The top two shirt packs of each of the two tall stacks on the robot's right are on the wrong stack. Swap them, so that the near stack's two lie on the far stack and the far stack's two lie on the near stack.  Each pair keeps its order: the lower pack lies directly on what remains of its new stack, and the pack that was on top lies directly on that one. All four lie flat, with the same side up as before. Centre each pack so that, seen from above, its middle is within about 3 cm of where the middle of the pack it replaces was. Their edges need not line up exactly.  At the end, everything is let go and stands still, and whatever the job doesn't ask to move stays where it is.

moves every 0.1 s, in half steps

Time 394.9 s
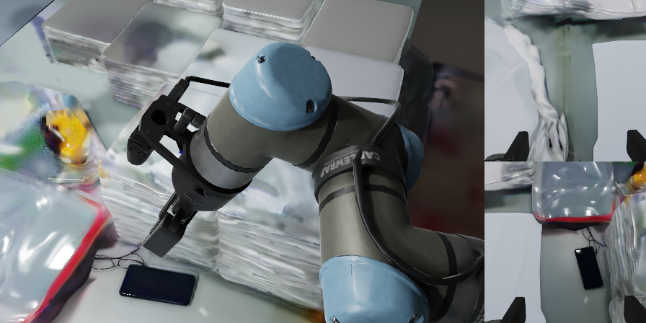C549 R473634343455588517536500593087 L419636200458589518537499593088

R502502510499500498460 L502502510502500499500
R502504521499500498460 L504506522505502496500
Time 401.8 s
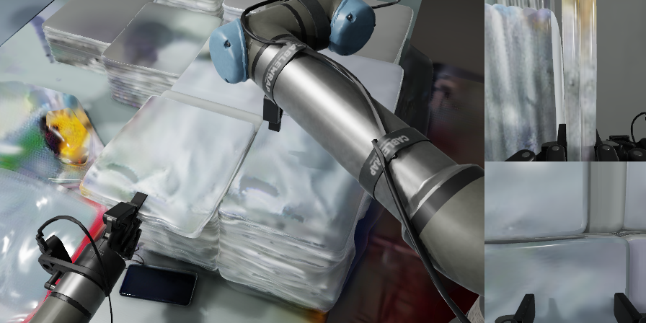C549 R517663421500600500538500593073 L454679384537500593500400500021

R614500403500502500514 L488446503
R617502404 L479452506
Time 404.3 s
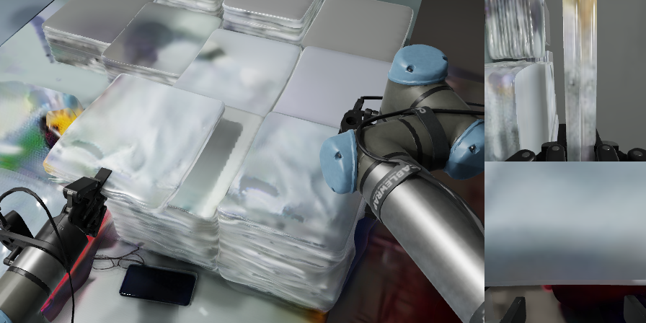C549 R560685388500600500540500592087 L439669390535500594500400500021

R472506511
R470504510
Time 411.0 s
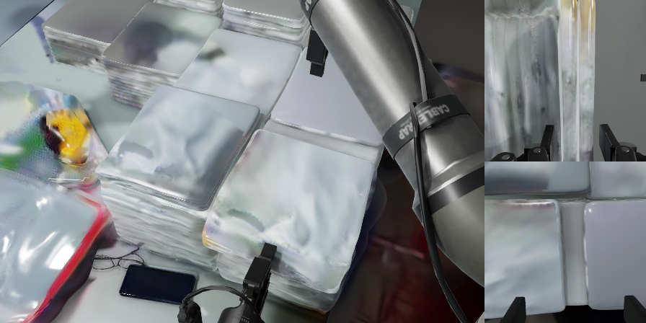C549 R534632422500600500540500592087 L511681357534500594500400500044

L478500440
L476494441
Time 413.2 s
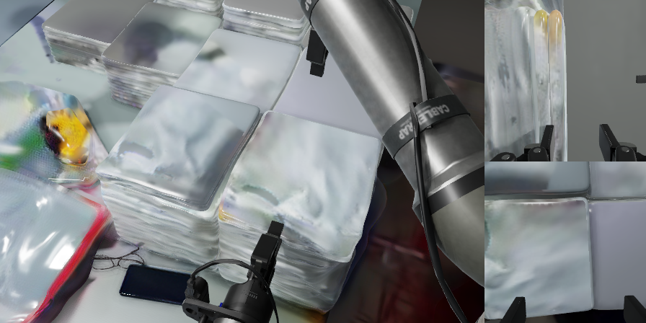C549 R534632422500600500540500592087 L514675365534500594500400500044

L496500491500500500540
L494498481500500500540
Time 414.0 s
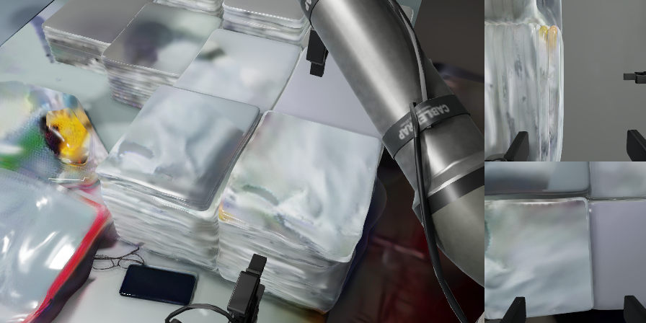C549 R534632422500600500540500592087 L507672346534501594499400501088

L480486444
L484490461
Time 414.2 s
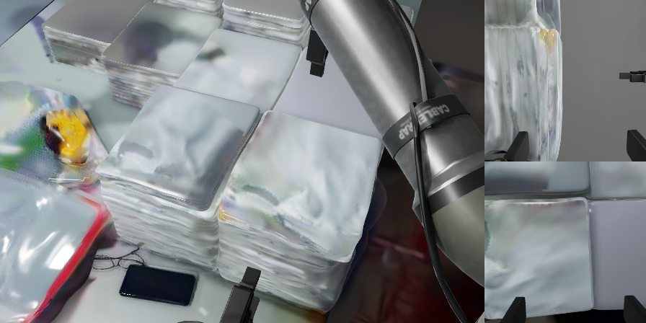C549 R534632422500600500540500592087 L505671341534501594499400501088

L493494483
L497494493
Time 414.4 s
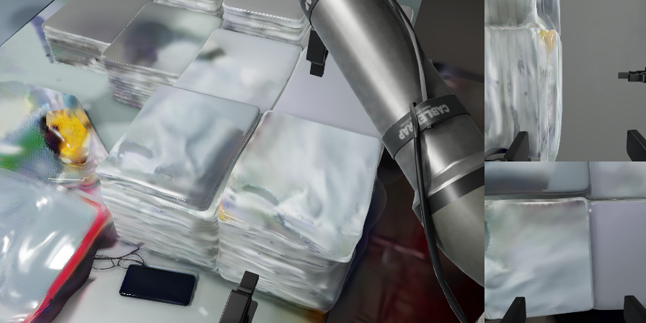C549 R534632422500600500540500592087 L504671339534501594499400501088

L502496499
L502496499
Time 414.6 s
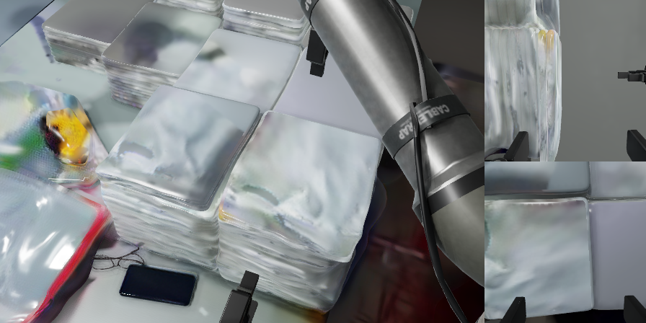C549 R534632422500600500540500592087 L504670339534500594500400501088

hold
hold
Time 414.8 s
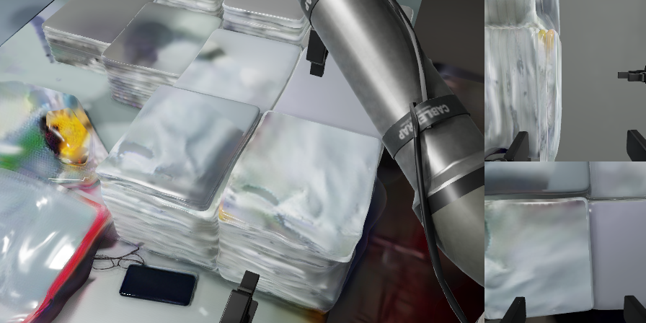C549 R534632422500600500540500592087 L504670339534500594500400501088

hold
hold
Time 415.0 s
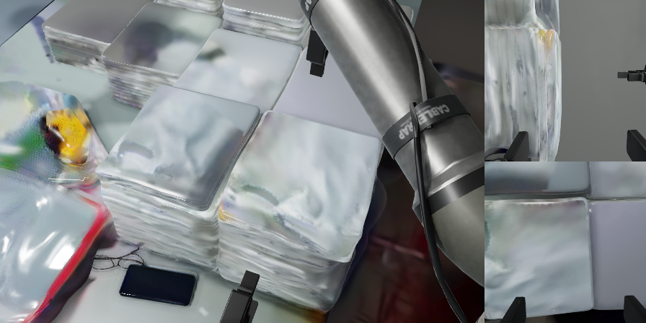C549 R534632422500600500540500592087 L504670339534500594500400501088

hold
hold
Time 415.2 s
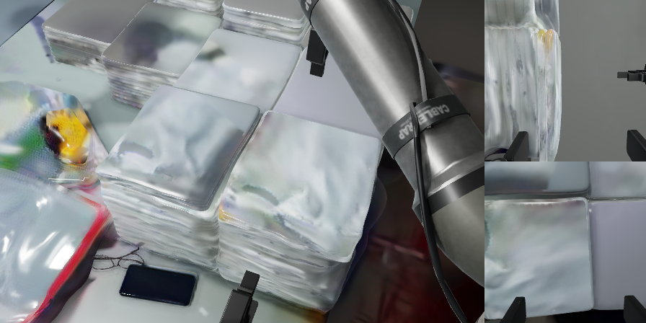C549 R534632422500600500540500592087 L504670339534500594500400500088

hold
hold
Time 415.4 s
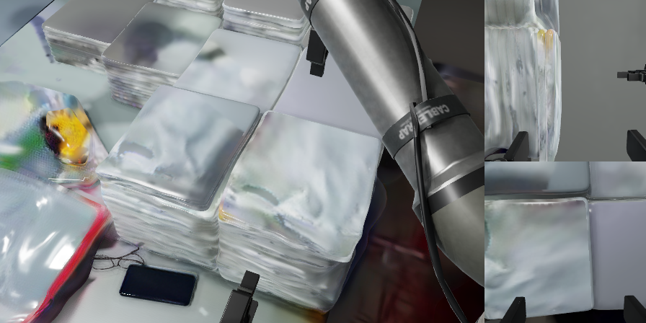C549 R534632422500600500540500592087 L504670339534500594500400500088

hold
hold
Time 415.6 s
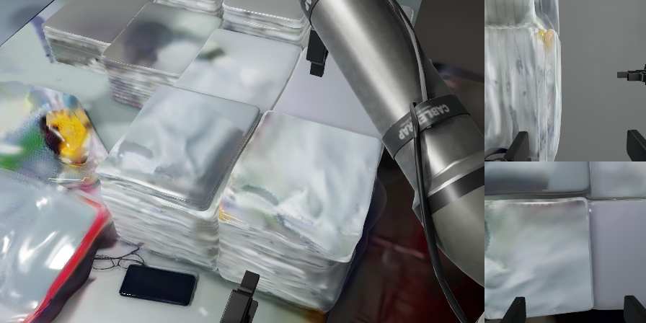C549 R534632422500600500540500592087 L504670339534500594500400500088

done
